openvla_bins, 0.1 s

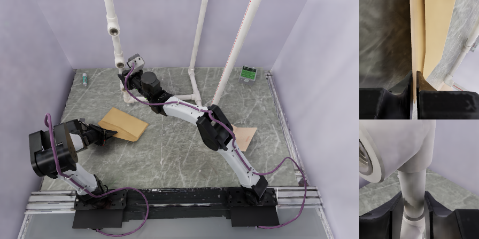R -246 -199 936, -72 -64 27, 69 -59 43, 25. L -312 64 1026, 39 -26 88, 29 -88 -39, 3. Camera 944, 2 -52 -85

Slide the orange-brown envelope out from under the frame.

126 130 131 129 130 127 0 125 130 122 128 127 127 63
